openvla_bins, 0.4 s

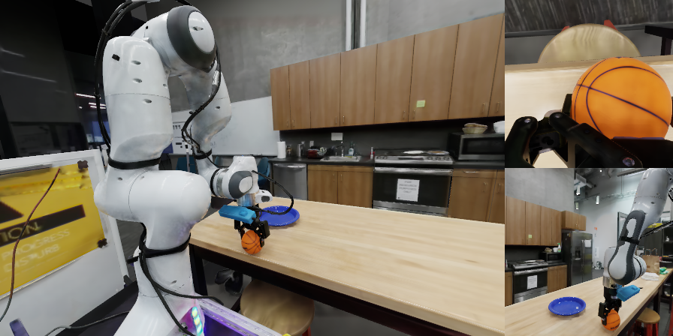R 1 291 770, 9 98 20, -81 -5 59, 88. Camera 477, -9 -97 -21

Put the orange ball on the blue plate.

129 128 128 128 129 128 132
